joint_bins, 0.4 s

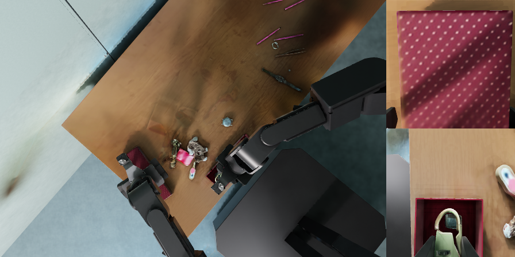R joints -54 22 82 -88 -55 21 55, 383 36 61, 1 47 -88, 100 -5 -1, 21. L joints 37 -16 -30 63 29 4 -71, 566 195 16, 33 -8 -94, -23 -97 1, 86. Camera 482 59 981, 6 -7 -100, -76 -65 0

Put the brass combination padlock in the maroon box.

129 128 128 128 129 127 128 35 128 128 128 128 128 128 128 222
